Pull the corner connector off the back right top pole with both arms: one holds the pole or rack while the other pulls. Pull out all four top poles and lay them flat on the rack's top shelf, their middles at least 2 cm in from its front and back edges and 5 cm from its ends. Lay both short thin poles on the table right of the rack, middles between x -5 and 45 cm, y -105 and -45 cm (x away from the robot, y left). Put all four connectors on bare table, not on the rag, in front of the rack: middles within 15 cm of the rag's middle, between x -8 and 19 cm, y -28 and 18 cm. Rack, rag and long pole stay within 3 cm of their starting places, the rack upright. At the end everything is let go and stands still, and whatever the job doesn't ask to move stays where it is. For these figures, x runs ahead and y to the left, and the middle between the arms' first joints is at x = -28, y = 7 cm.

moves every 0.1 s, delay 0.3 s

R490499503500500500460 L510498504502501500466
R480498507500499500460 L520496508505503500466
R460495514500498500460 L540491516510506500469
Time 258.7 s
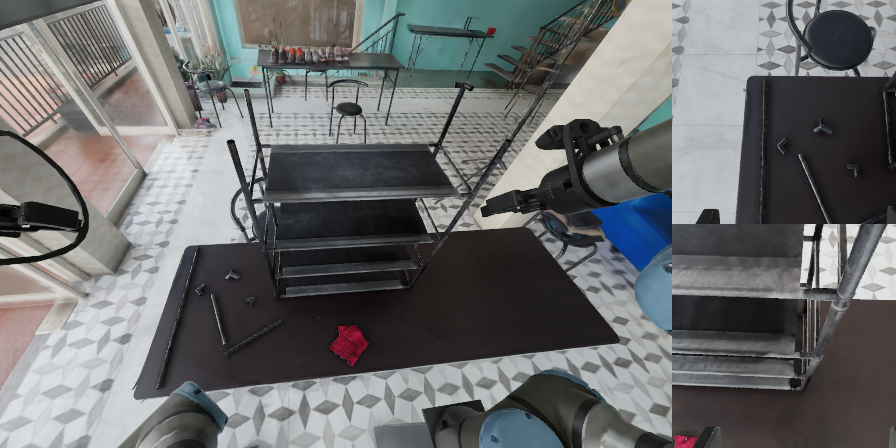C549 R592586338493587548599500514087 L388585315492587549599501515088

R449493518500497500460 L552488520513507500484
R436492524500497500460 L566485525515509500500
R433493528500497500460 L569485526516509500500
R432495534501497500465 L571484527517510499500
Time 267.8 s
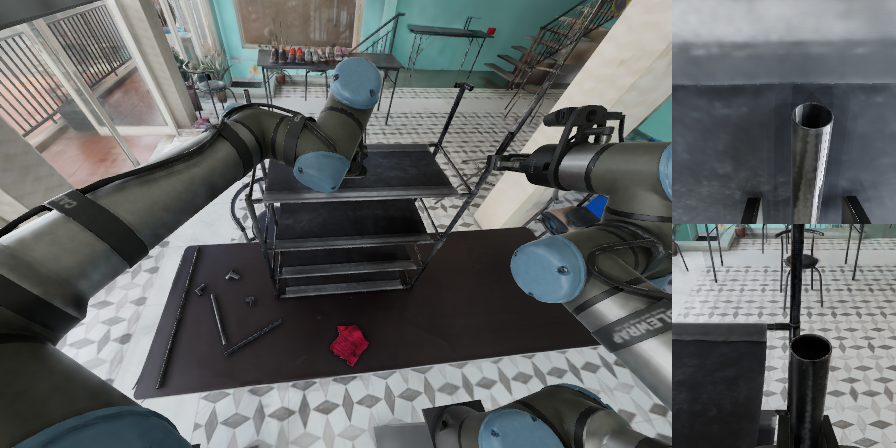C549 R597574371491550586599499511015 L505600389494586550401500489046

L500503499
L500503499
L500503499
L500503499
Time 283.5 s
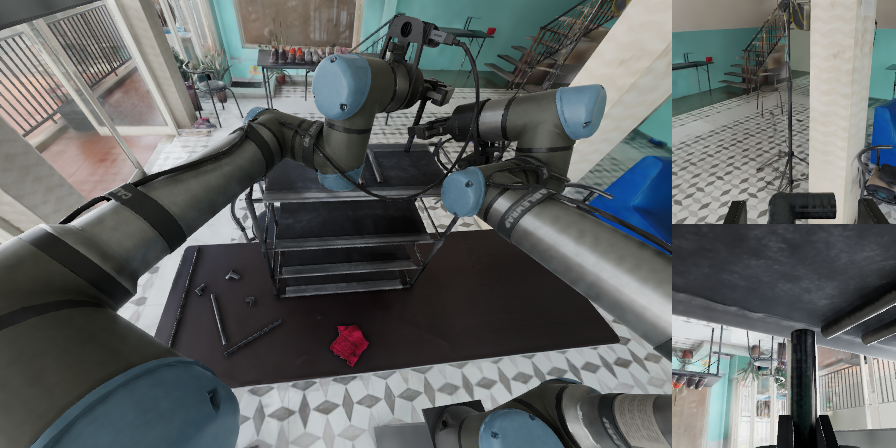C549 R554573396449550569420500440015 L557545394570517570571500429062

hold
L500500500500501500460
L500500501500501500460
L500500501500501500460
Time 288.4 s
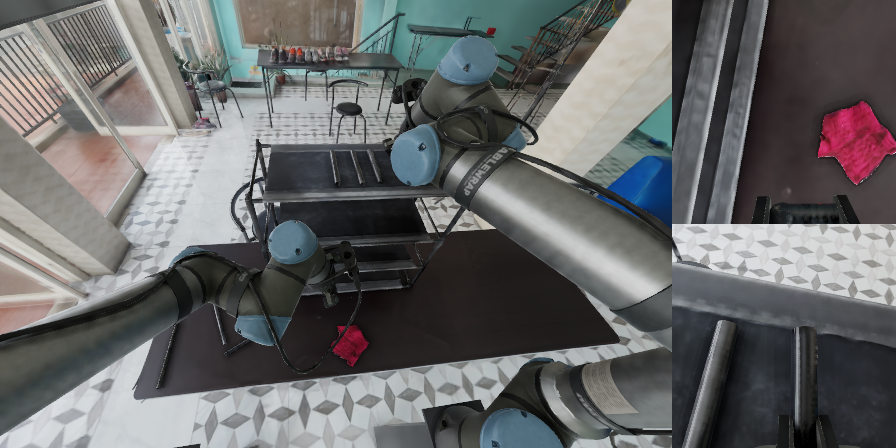C549 R549594397495586551599496517014 L506662326525595517525510404036

R501507501 L499577505495505512490
R500503501 L499576506495505512490
L499576508494505511490
L499577507494505511490
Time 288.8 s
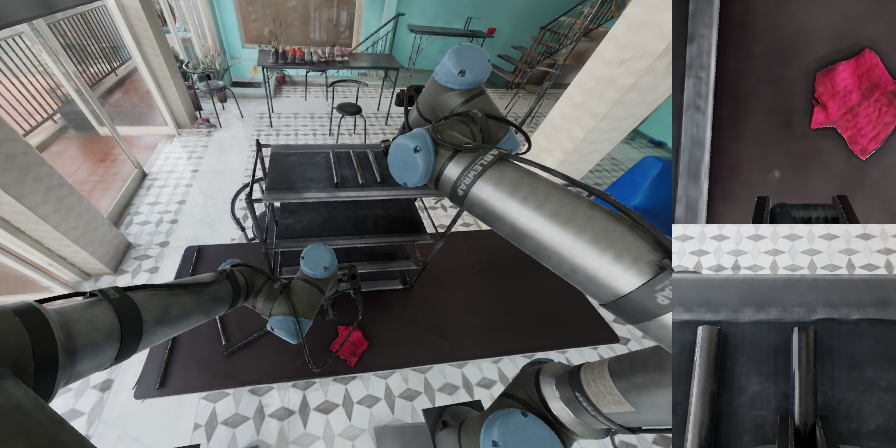C549 R549598397495587549599500511014 L506691326510599508517507402036

L499573507495504510490
L500569506496504509490
L500551504498503506490
L501537501499502503490
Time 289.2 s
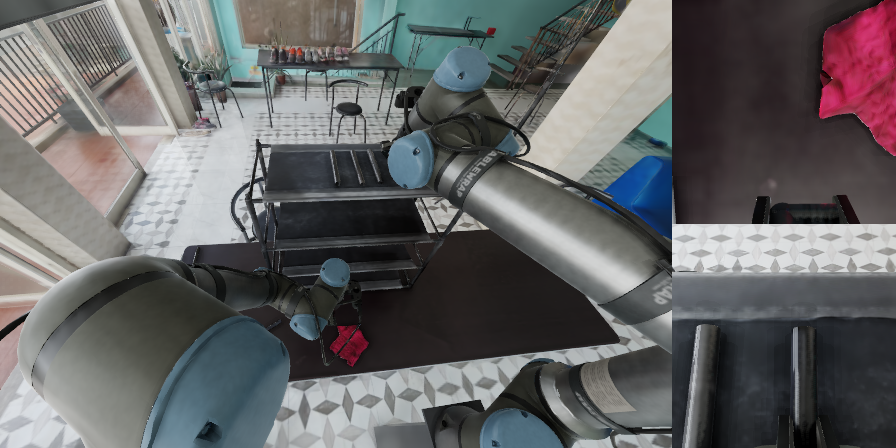C549 R549598398495587549599500511014 L505720329496600501511501401036

L501521499
L501515500
L501507500
L501503500
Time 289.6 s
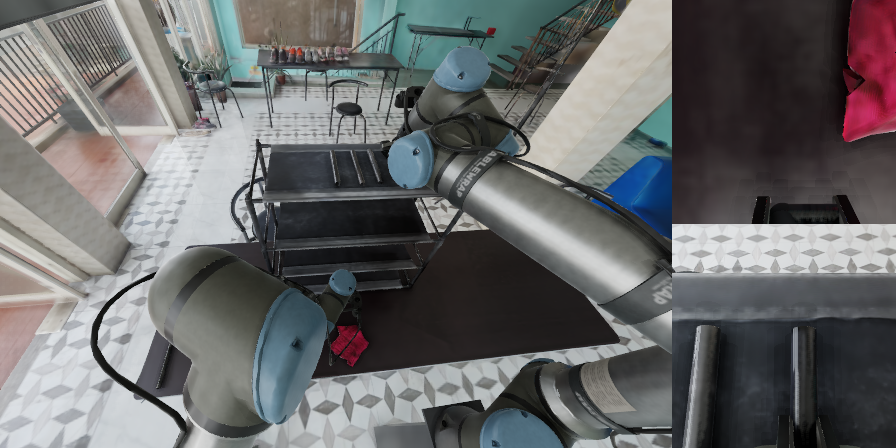C549 R549598398494587549599500511014 L505735330491600499508500400036

hold
hold
R501499500500500500531 L501499500500500499520
R501498500500500500531 L501499500500500499520
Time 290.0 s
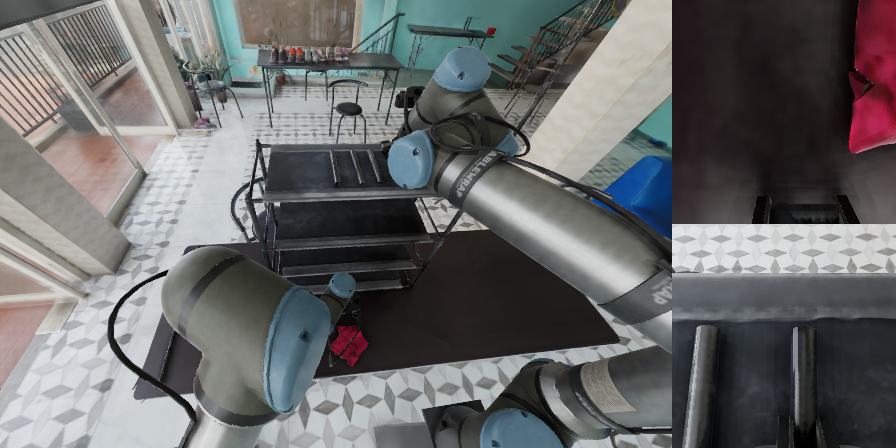C549 R549598398495587549599500511014 L505737330491600499508500400036

R500498500500500500531 L500498500500500500520
R500497500500500500522 L499497501500500500512
R500487497500500500509 L496488500
R501477494 L495479500
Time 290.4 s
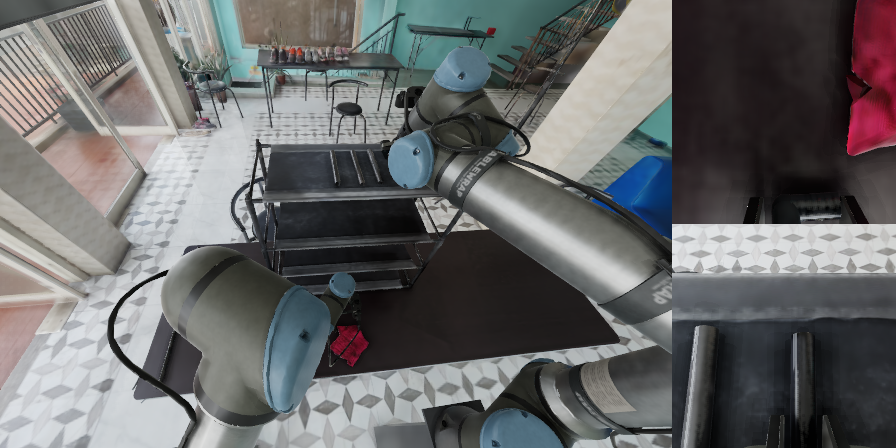C549 R549598398495587549599500511036 L505737330491600499508500400056

R508462482 L481465498
R515454472 L471457497500502500500
R530461457 L451463493500504499500
R540474449500499500500 L440476489500507498500
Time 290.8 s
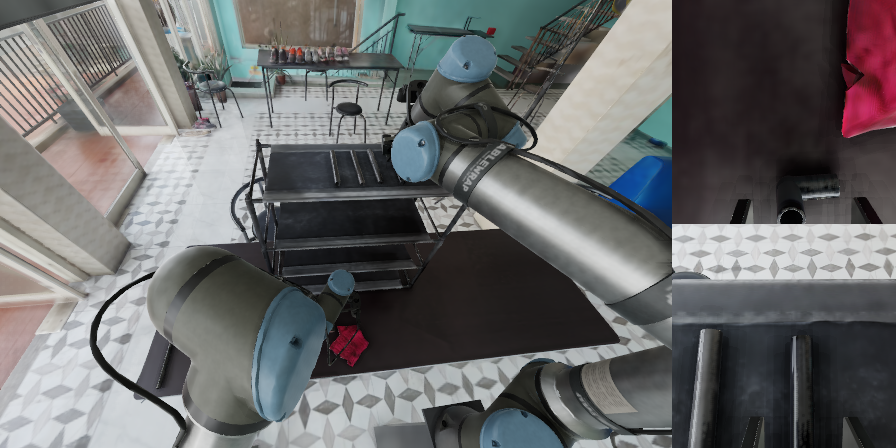C549 R550592396495587549599500510045 L503730330491600499508500400056

R549487442 L429489488500508497500
R550490441500498500500 L429493489500509497500
R551492441 L427496493500509498500
R551492441500498500500 L427496495500509498500
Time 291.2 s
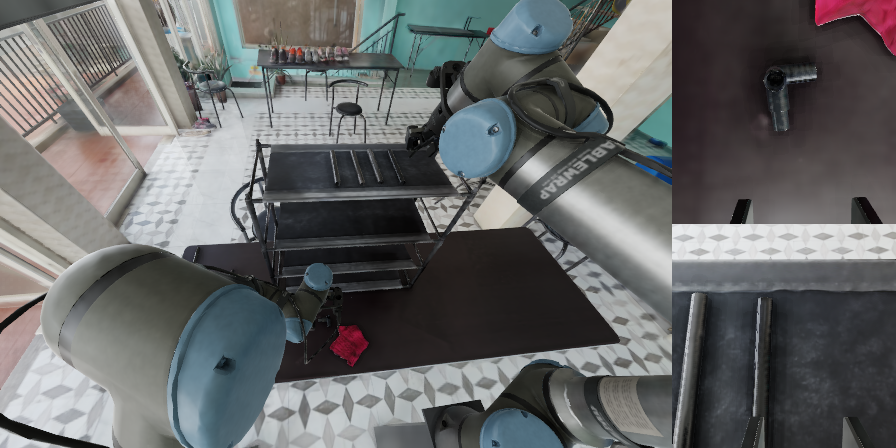C549 R563580378495587549599500511045 L482720327493600500500500400056

R547492445 L427495501500509498500
R544493448499498500500 L427495505500509497500
R533494461 L430495517500508498500
R524496472 L432496525500507498500
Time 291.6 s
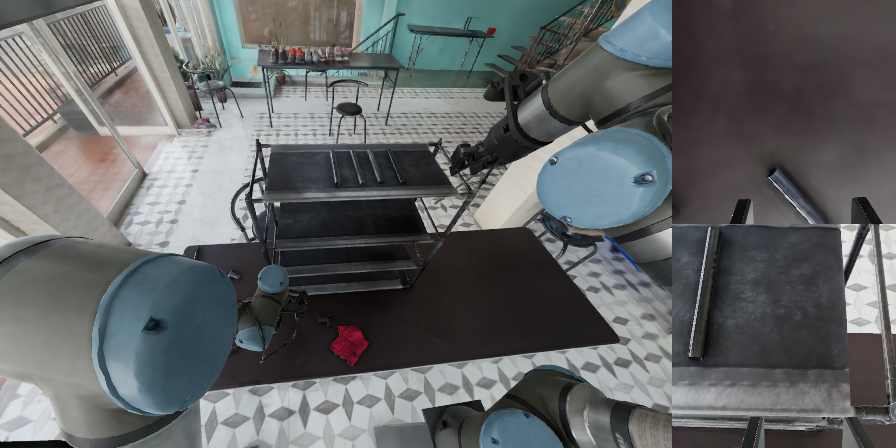C549 R581578357494587549599500513045 L455719325496600500488499401056

R510498487 L438496537500506498500
R504499494 L441496543500506498500
L448496551500504499500
L452496555500503499500
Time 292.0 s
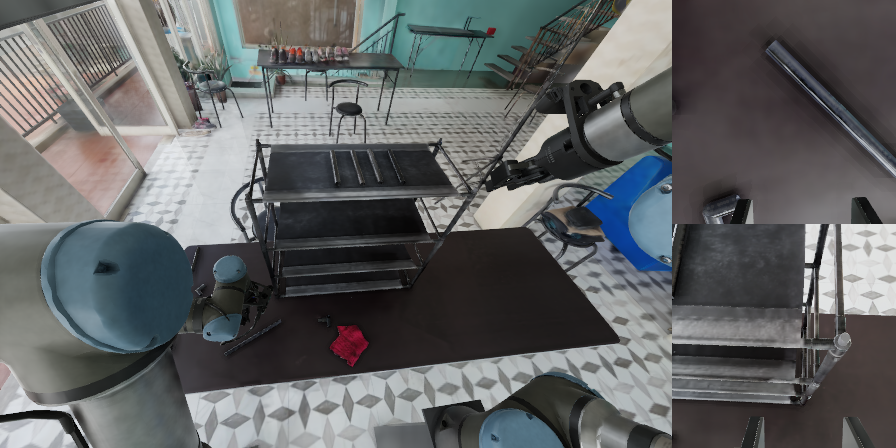C549 R591576345493587548599500514045 L430717333498600500479500402056

L459497560
L463497562
L469498560
L472498556
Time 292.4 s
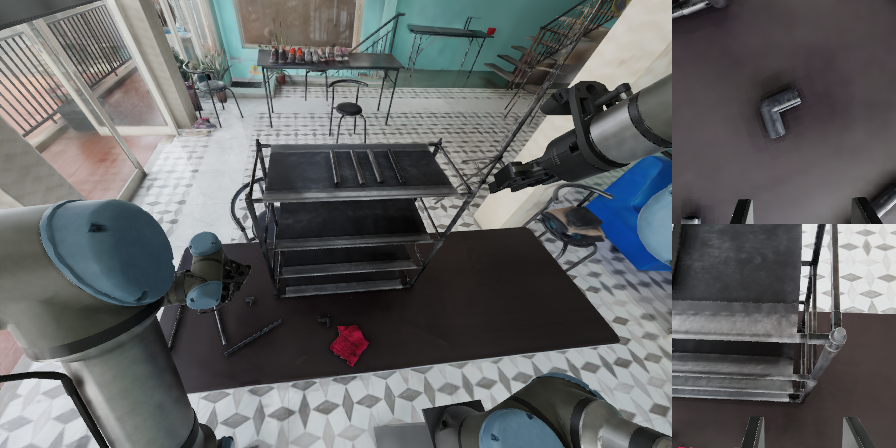C549 R591576345493587548599500514045 L413715354500600500475500403056

L480499541
L485499529
L494500512
L497500505
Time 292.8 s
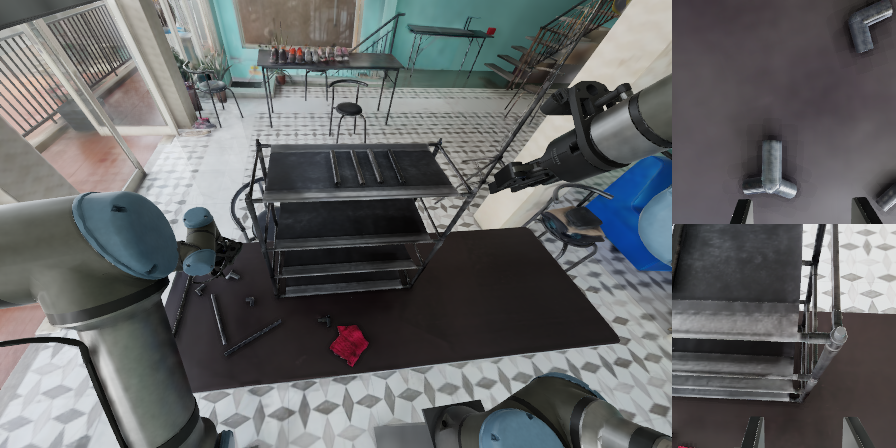C549 R591576345493587548599500514045 L402714375500600500475500403056

L500501499
hold
L504510498500502500492
L508520496500503500492
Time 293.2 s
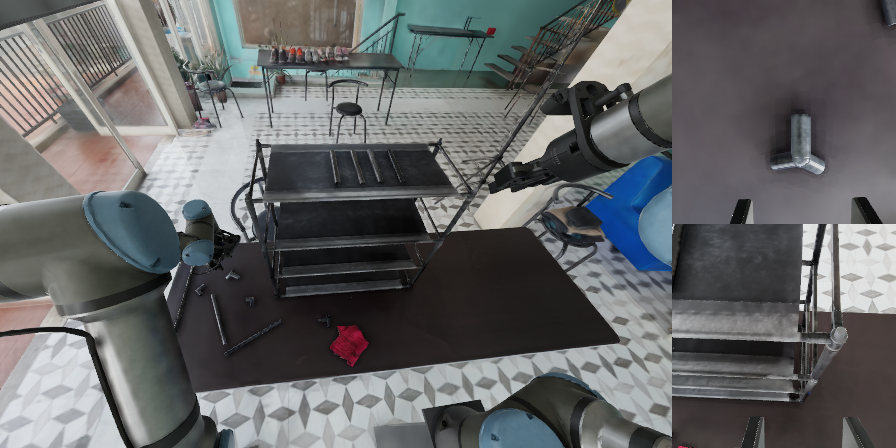C549 R591576345493587548599500514045 L401714378500600500475500403056

L514538494499504500493
L517548493499505500500
L513546494500504500500
L506537497
L501524499
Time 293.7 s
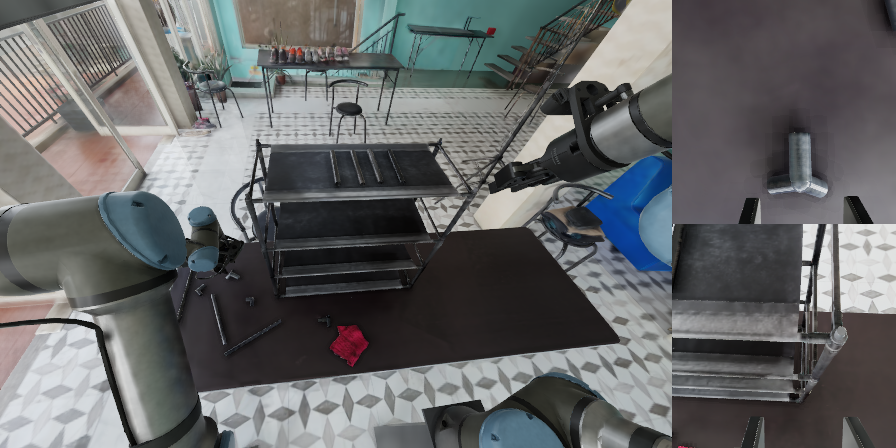C549 R591576345493587548599500514045 L405726376500600500470500405048

L501517500
L500506501
L500503501
hold
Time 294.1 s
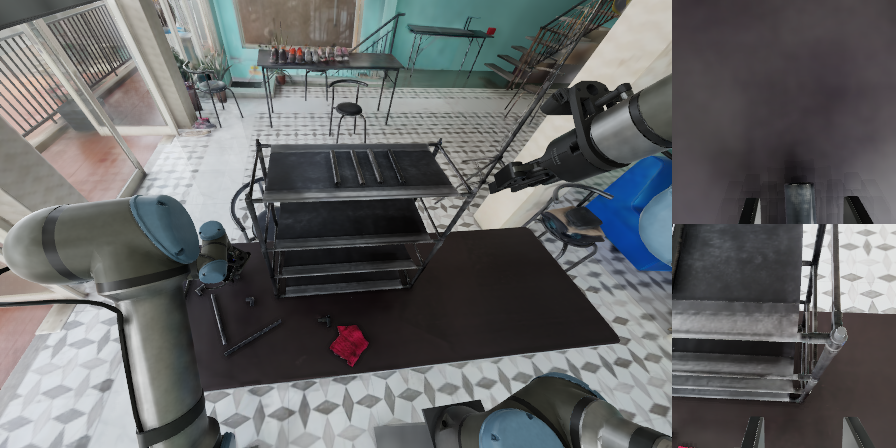C549 R591576345493587548599500514045 L406736375500600500469500405048

hold
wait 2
L501500500500500500460
L501499500500500500460
L501499500500500500460
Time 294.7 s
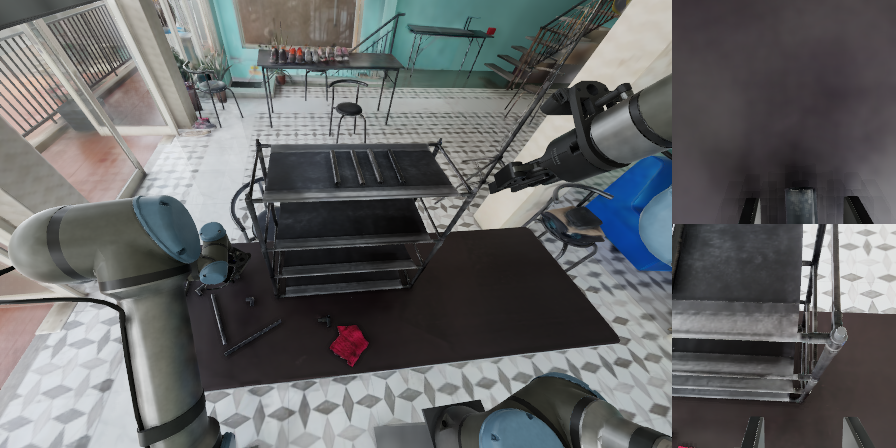C549 R591576345493587548599500514045 L406737375500600500469500405048

L501499500500500500471
L501499500500500500484
L501499500500500500484
L501499500500500500484
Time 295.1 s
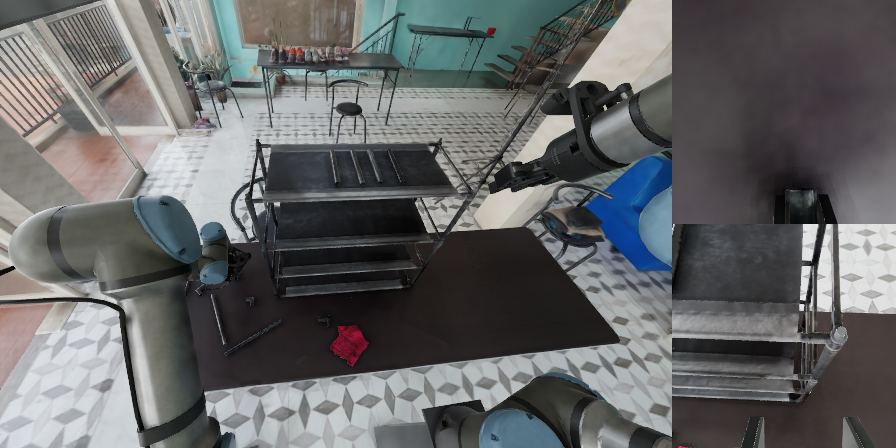C549 R591576345493587548599500514045 L406737375500600500469500405016

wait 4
L500490496
L501480493
L505465482
L509457472
L517463453
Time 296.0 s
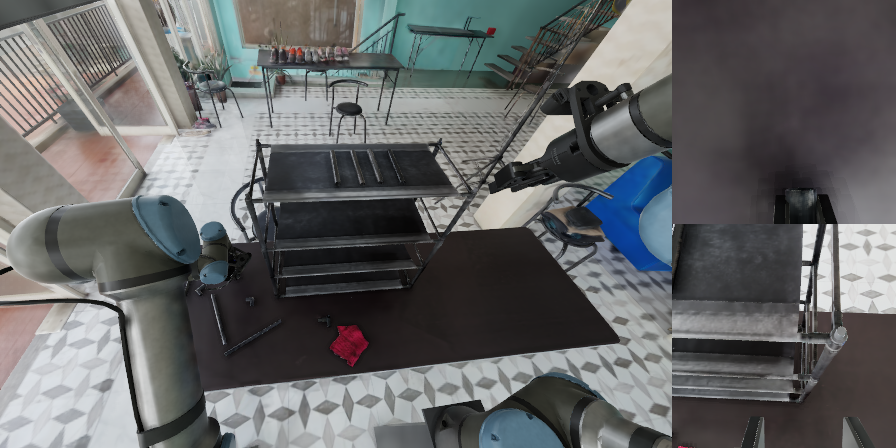C549 R591576345493587548599500514045 L407734374500600500468500405016

L523475442
L532489436
L536493438
L547497444
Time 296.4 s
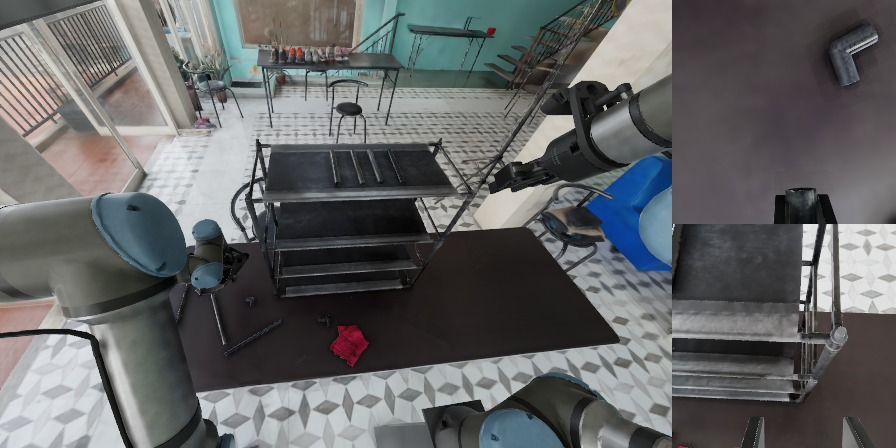C549 R591576345493587548599500514045 L412721359500600500469500405016

L554498450
L562499460
L564500464
L568500470
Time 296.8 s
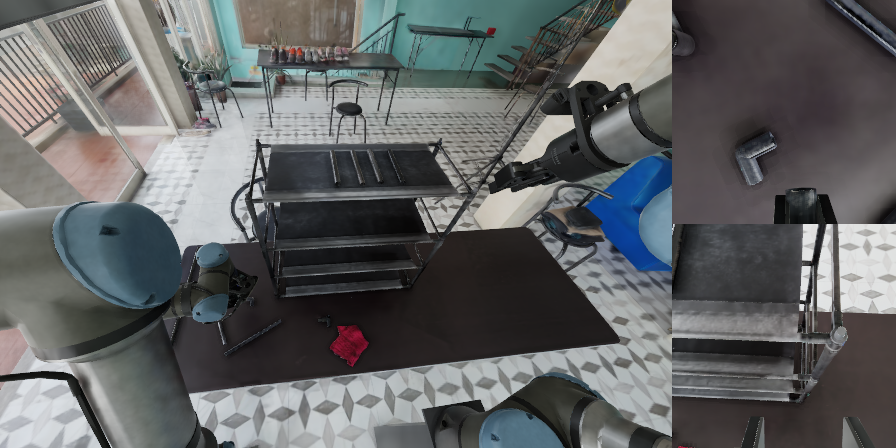C549 R591576345493587548599500514045 L428719337500600500469500405016

L569500472
L570500476
L571501477
L572502479
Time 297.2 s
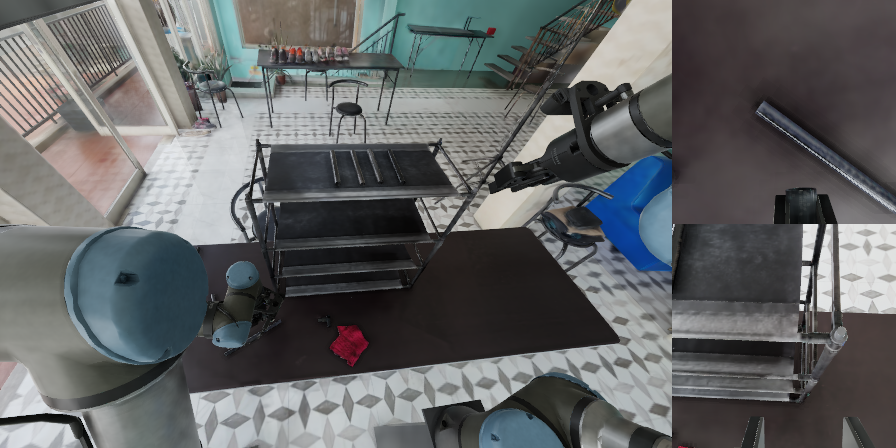C549 R591576345493587548599500514045 L453719325500600500469500405016

L572503479
L568508480
L565513481
L545525487
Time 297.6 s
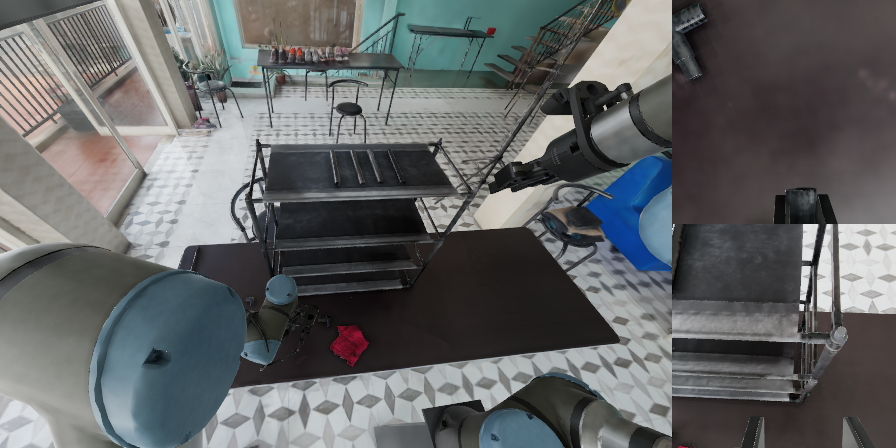C549 R591576345493587548599500514045 L479719316500600500469500405016

L528533492
L509534498
L504529499
L500520500
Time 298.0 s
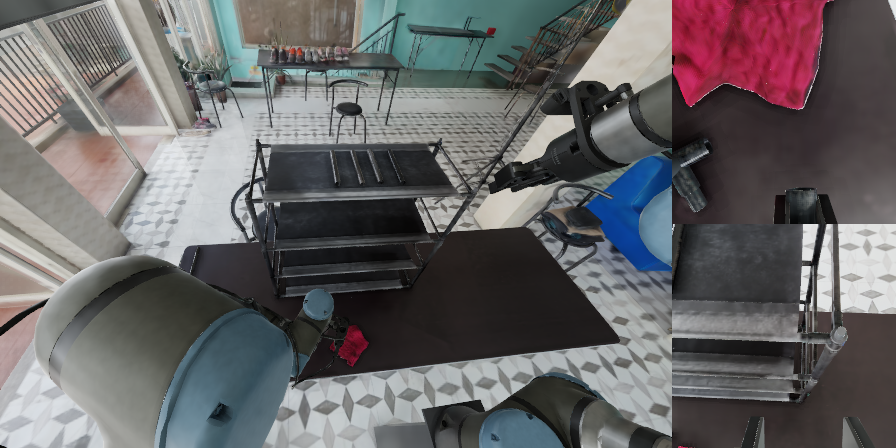C549 R591576345493587548599500514045 L497727311500600500469500405016

L500515501
L500507501
L500504501
hold
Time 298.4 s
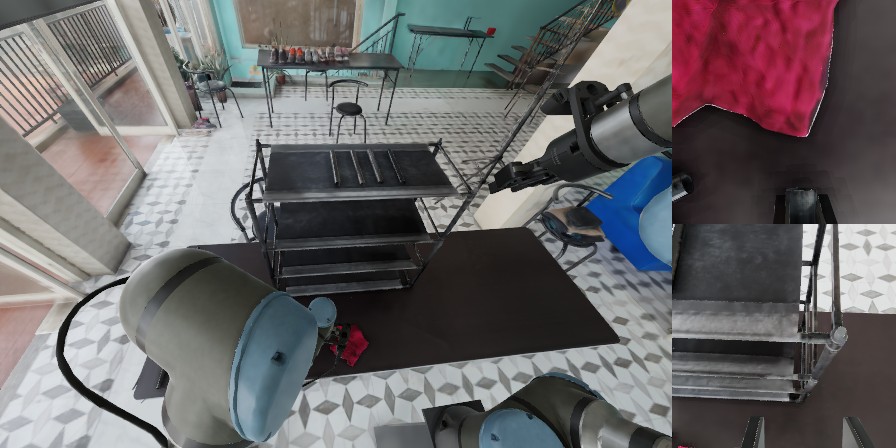C549 R591576345493587548599500514045 L498735310500600500469500405016

hold
L500500501500500500528
L500500501500500500528
L500499500500500500528
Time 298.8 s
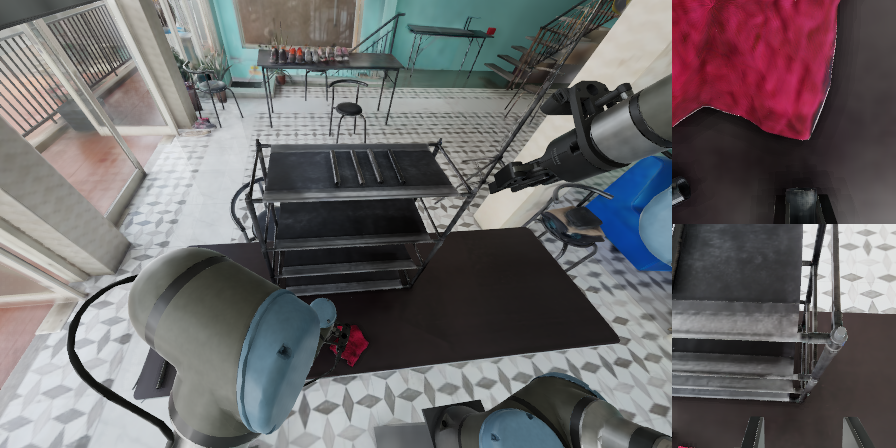C549 R591576345493587548599500514045 L498736310500600500469500405016

L500498500500500500517
L496488501500500500505
L493479501
L480464504500498500500
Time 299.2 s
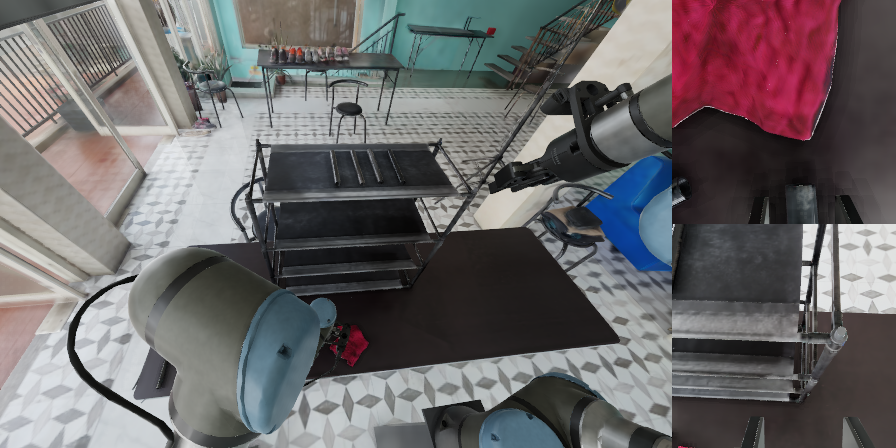C549 R591576345493587548599500514045 L498736311500600500468500405044

L469457506500496500500
L449464511500490500500
L437478514500487500500
L427491516500483500500
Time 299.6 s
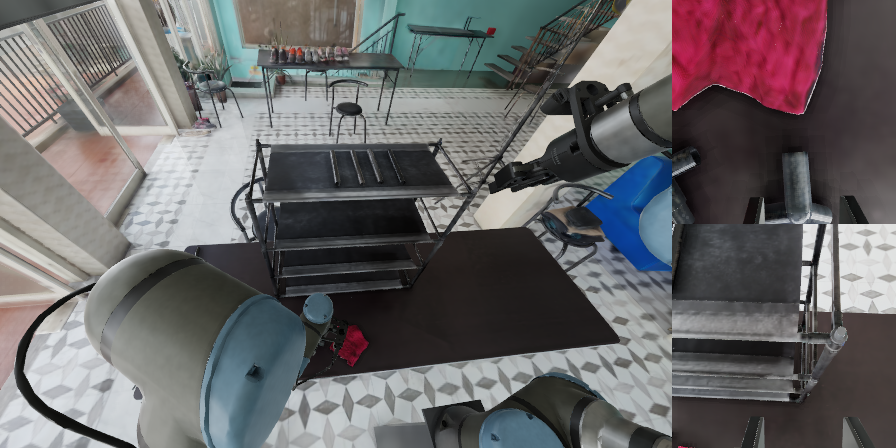C549 R591576345493587548599500514045 L492725312500600500471500404044

L427494517500483500500
L426496517500482500500
L427496518500483500500
L427496519500482500500
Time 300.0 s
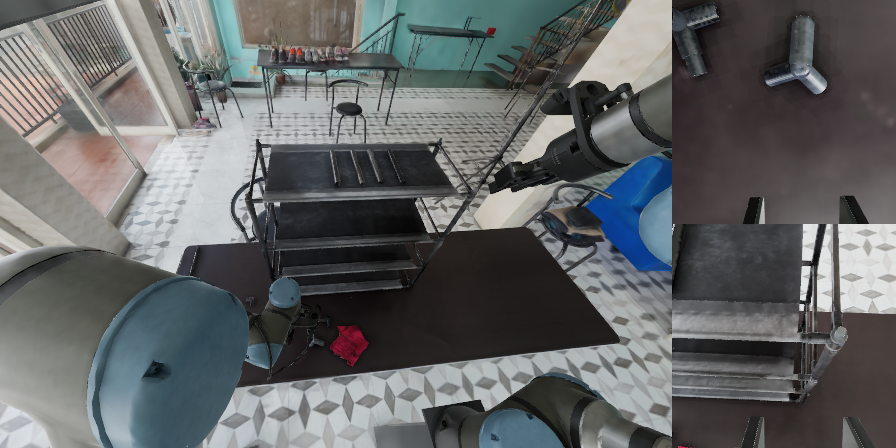C549 R591576345493587548599500514045 L468719317500600500489500401044

L427496521500482500500
L427496523500480500500
L428496525500480500500
L430497529500479500500
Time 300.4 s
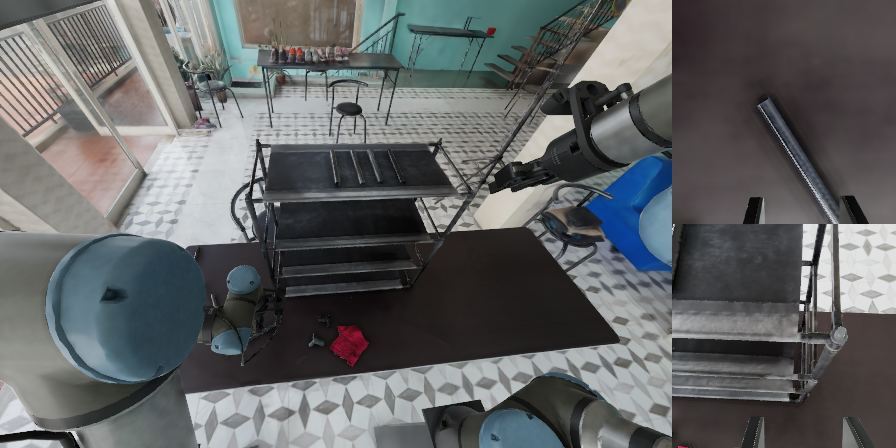C549 R591576345493587548599500514045 L441718325500600500512500401044

L431497531500479500500
L432497533500478500500
L432497533500477500500
L433498534500477500500
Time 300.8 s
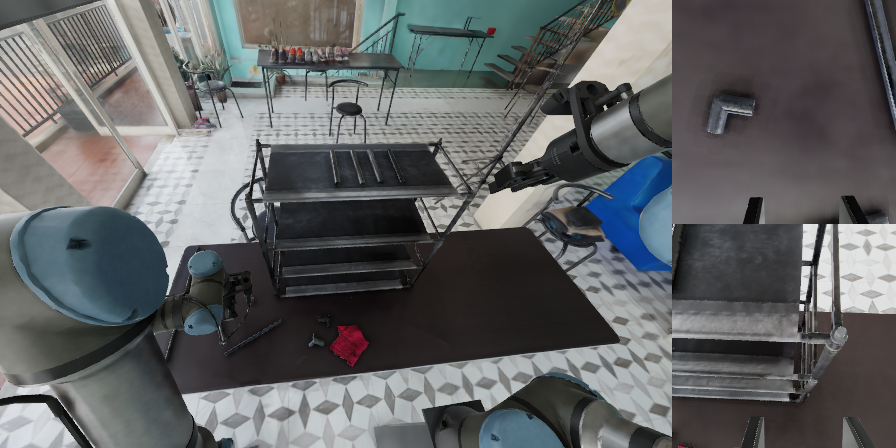C549 R591576345493587548599500514045 L415717335500600500537500407044

L433498535500477500500
L438497534500479500500
L442497532500480500500
L458498523500485500500
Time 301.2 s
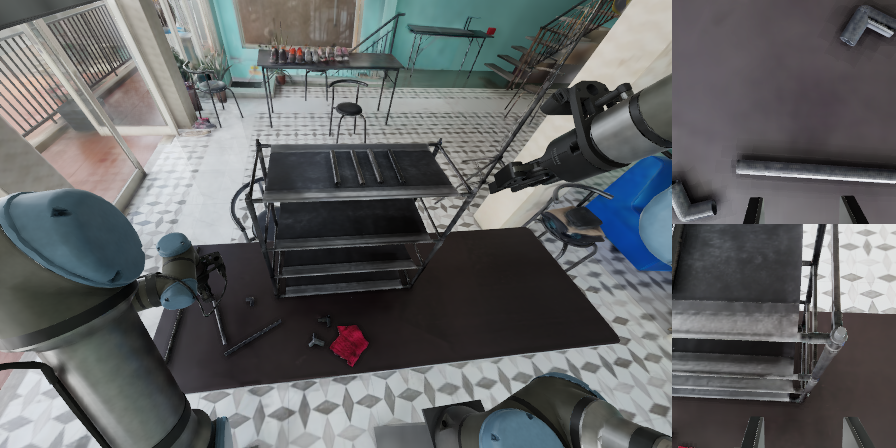C549 R591576345493587548599500514045 L390716348500600500563500422044

L470500516500489500500
L487500507500495500500
L494500503
hold
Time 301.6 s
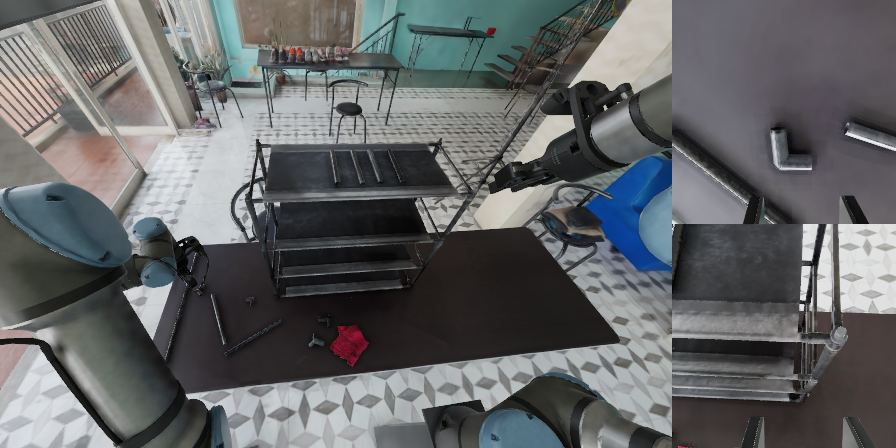C549 R591576345493587548599500514045 L374715358500600500577500437044

hold
L502510502
L505520506
L508538511
L510547513
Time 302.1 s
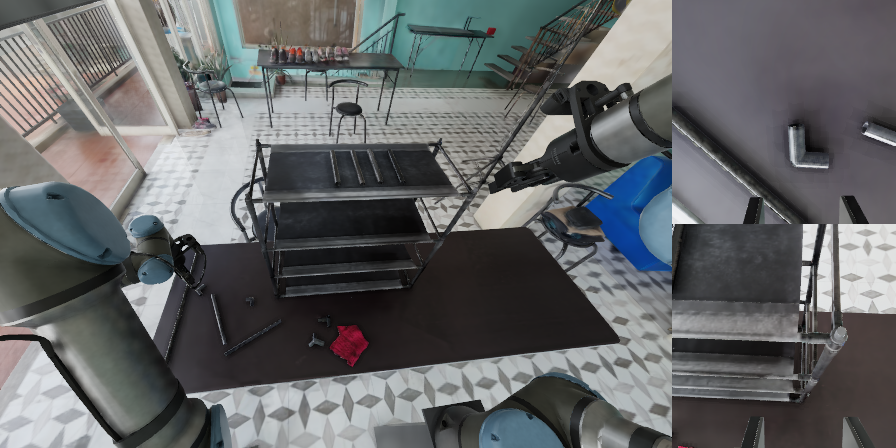C549 R591576345493587548599500514045 L372715359500600500578500438044

L508546509
L504536504
L501523501
L500516501
